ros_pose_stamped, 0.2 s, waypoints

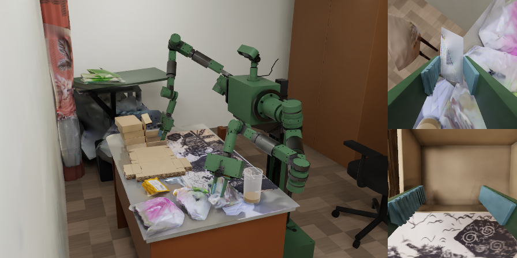R 409 -392 42, 34 -3 -94, -7 -100 1, 86. L 405 483 122, 36 28 -89, 62 -78 1, 35. Camera 944 1676 876, -32 -88 -34, -94 34 0
right_pose: {position: {x: 0.4094, y: -0.3924, z: 0.0416}, orientation: {x: 0.985, y: -0.036, z: 0.171, w: 0.010}}
right_gripper: {position: 0.0860}
left_pose: {position: {x: 0.4055, y: 0.4828, z: 0.1219}, orientation: {x: -0.918, y: -0.321, z: -0.220, w: 0.074}}
left_gripper: {position: 0.0345}

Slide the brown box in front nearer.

right_pose: {position: {x: 0.3465, y: -0.3684, z: 0.0338}, orientation: {x: 0.990, y: -0.044, z: 0.136, w: 0.011}}
left_pose: {position: {x: 0.4056, y: 0.4828, z: 0.1220}, orientation: {x: -0.918, y: -0.321, z: -0.220, w: 0.074}}
left_gripper: {position: 0.0274}
